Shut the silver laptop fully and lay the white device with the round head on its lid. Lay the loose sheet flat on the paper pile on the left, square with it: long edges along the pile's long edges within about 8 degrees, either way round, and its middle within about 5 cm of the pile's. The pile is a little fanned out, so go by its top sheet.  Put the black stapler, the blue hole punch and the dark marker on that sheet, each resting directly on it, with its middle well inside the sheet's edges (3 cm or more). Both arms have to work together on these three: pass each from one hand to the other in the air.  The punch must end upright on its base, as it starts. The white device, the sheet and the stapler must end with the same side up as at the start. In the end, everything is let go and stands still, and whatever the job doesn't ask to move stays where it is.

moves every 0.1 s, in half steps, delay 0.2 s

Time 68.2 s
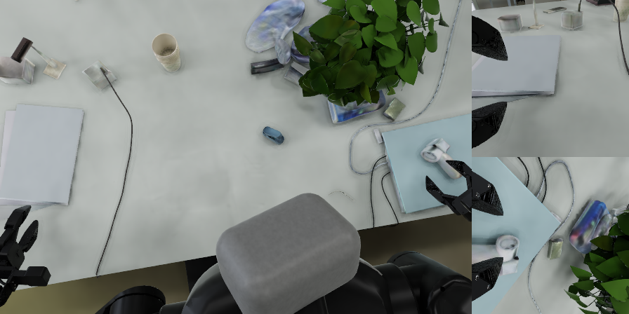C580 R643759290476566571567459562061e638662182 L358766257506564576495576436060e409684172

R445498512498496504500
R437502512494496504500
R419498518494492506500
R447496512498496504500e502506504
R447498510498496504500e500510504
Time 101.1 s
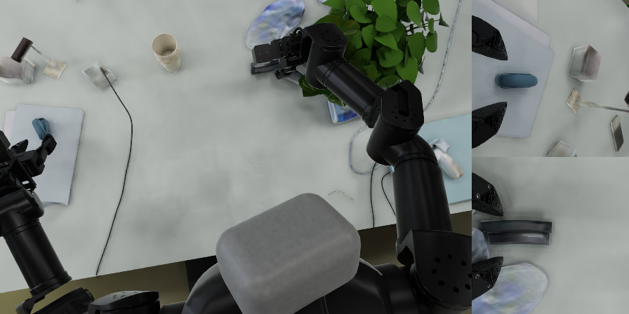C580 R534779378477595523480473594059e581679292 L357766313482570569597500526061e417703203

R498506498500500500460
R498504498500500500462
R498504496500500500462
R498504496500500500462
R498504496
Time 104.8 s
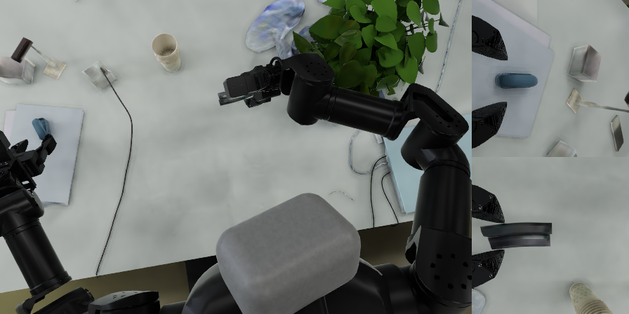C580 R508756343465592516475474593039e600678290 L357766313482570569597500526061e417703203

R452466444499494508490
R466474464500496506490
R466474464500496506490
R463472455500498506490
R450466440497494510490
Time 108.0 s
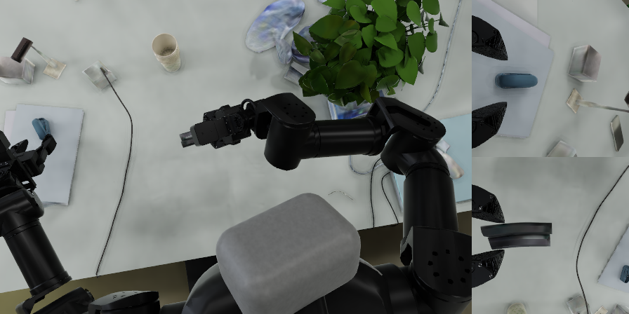C580 R484741311453588509470474592039e592684288 L357766313482570569597500526061e415702203

L517482521502508502500e496496502
L569434569510532507500e482484503
L652380619519566511500e466468504
L742354625523594514500e454454503
L672414568511562509500e470470502
L715436525506572506500e470464502
L804440475502602504500e458448499
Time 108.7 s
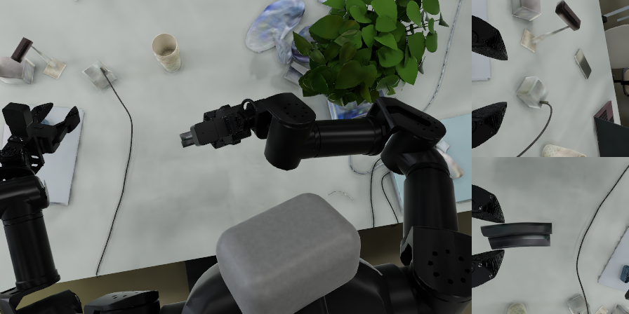C580 R484741311453588509470474592039e592684288 L388744333511561578598506482061e410696204

L728454474504574502500e470462500
L704486418494568502500e474462498
L734492362488584499500e470452498
L730490338486586495500e472452498
L629504383488552497500e482468501
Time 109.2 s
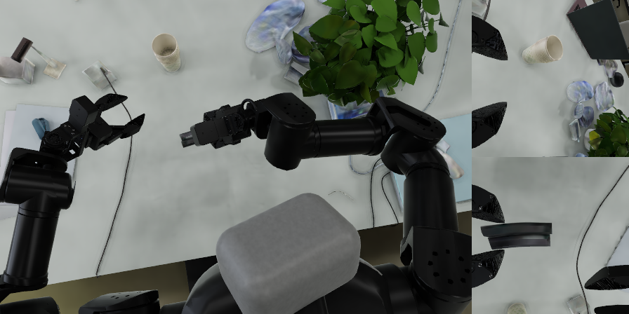C580 R484741311453588509470474592039e592684288 L454732318563562548557505418061e402686204

L548502449494520500500e492486501
L511500487
hold
hold
hold
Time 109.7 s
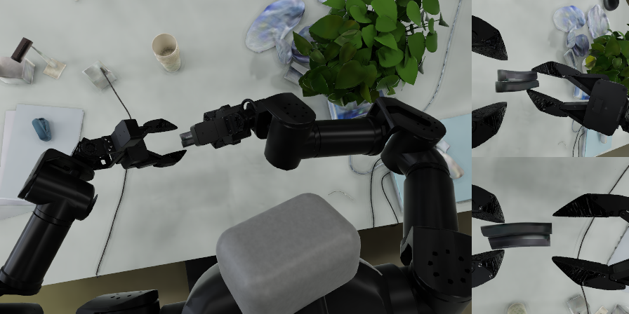C580 R484741311453588509470474592039e592684288 L469733304572563529538500408061e399681203

hold
L504504502
L506508504
L510512505
L510512505
L510512503
L510510505
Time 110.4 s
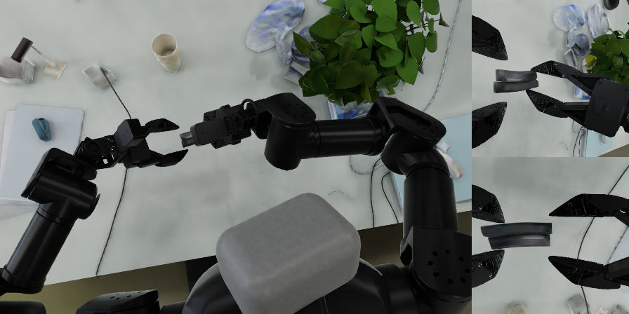C580 R484741311453588509470474592039e592684288 L471734304572563529538500407061e400682204

L510510505
L510508505
L508508505
L506506504
L506506502
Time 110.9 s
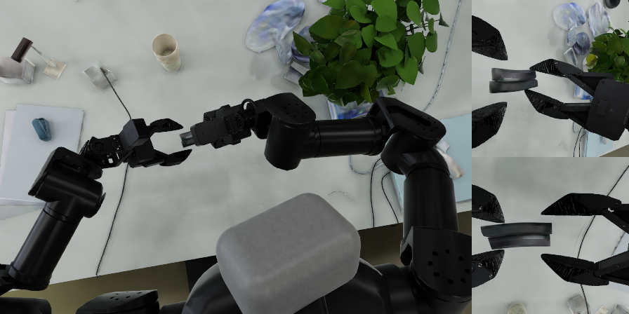C580 R484741311453588509470474592039e592684288 L473736305572563529538500407061e401684205

L506506502
L506506502
L506506504
L506506504
L506506504
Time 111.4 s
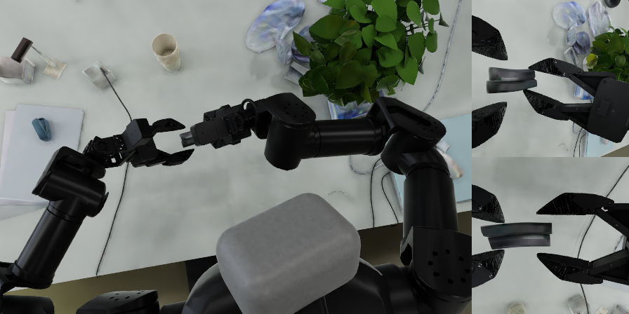C580 R484741311453588509470474592039e592684288 L474738305572563529538500407061e402685206

L506506504
L506506504
L508506503
L506506502
L504504502500500500460
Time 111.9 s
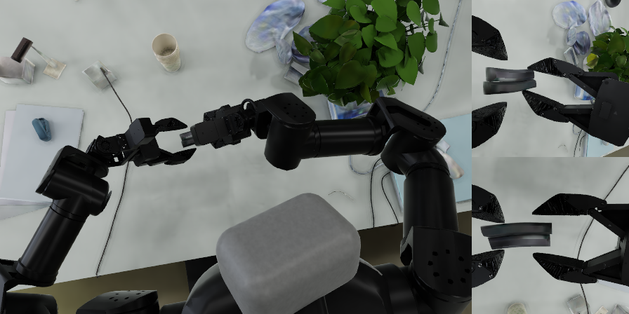C580 R484741311453588509470474592039e592684288 L475739306572563529538500407061e403687207

L502502502500500500460
L502500502500500500460
L502500500500500500463
L502502500500500500463
L502502500500500498463
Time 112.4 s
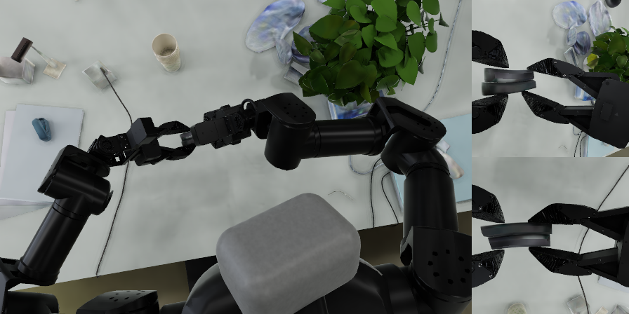C580 R484741311453588509470474592039e592684288 L476739306572563529538500407038e403687207

hold
hold
hold
hold
R498500500500500502514
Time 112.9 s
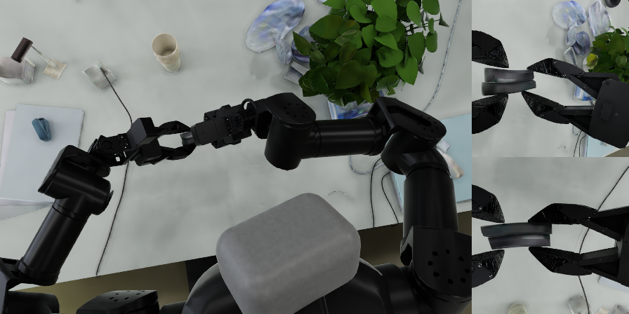C580 R485741311453588509470474592039e592684288 L476739306572563529538500407038e403687207

hold
hold
R502504500500500500493
R502504500500500500489
R502504500500500500491
hold
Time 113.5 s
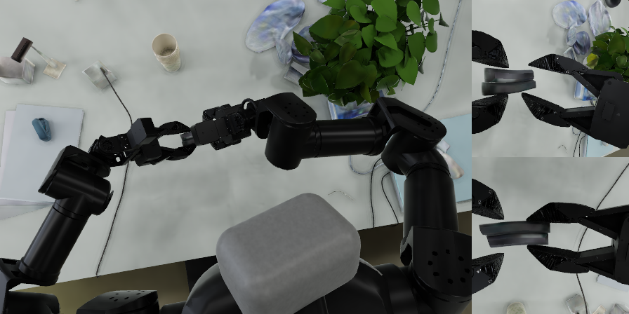C580 R484741311452587509470474592043e592684288 L476739306572563529538500407038e403687207

hold
hold
hold
R502500500500500500512
R502498500500500500512
R504492498500500500517
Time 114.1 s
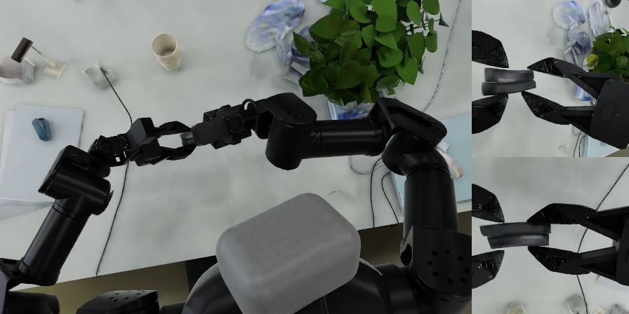C580 R484741311452587509470474592042e592684288 L476739306572563529538500407038e403687207

R506484496500500500512
R520468497500500500507
R530454498
R543454509500504498500
R553462518500510498500
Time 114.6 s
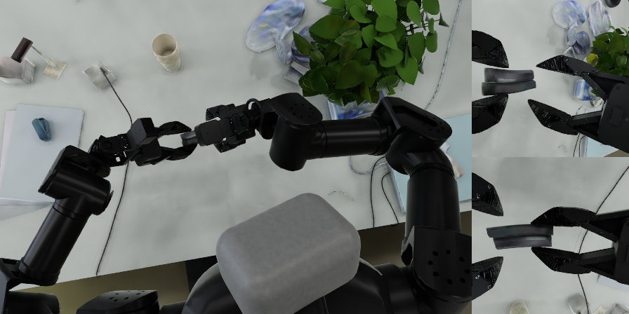C580 R487738311452587509470474592059e595683288 L476739306572563529538500407038e403687207

R556486532498518496500
R555508540497522492500
R544516533496518494500
R543520537496518494500
R547526541497522492500
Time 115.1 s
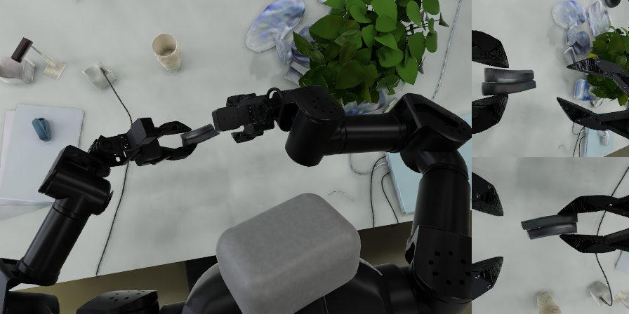C580 R500734317457589514481476595059e601680288 L476739306572563529538500407038e403687207

R551530546497526490500
R549530546497526492500
R547530547497524492500
R547530545497524492500
R547530545497524492500
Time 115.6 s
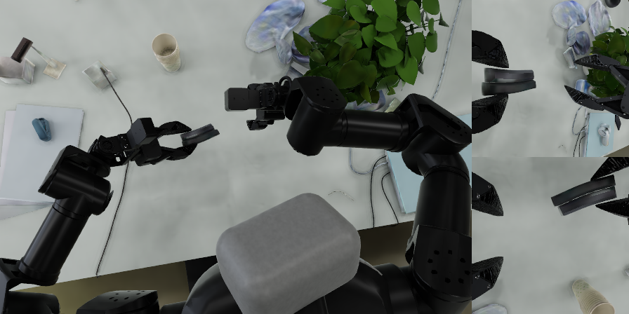C580 R513741328468593519498479598059e602681287 L476739306572563529538500407038e403687207

R547530545497524492500
R549530548497526492500
R549530546497526492500
R549530546497526492500
R547530543497524492500
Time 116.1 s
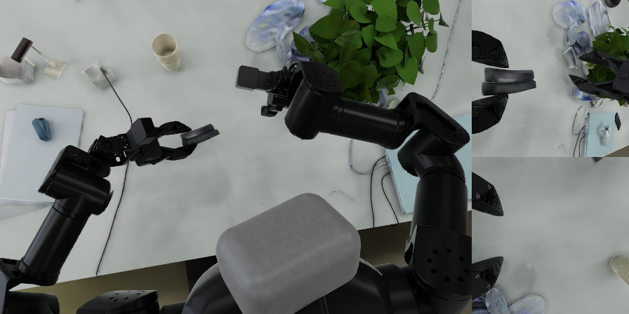C580 R525748340480595523518481596059e600683287 L476739306572563529538500407038e403687207

R547530545497524492500
R549530546497526492500
R549528546497526492500
R547526543497524492500
R541522541497520492500
